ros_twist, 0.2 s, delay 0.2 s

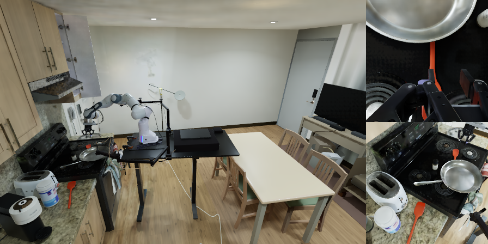R 687 -115 215, 0 45 -89, 87 45 22, 40. Camera -328 1776 1212, -6 -91 -40, -100 6 0

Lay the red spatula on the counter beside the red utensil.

twist: {linear: {x: -0.009, y: 0.028, z: -0.110}, angular: {x: 0.02, y: -0.01, z: -0.01}}
gripper: {position: 0.045}
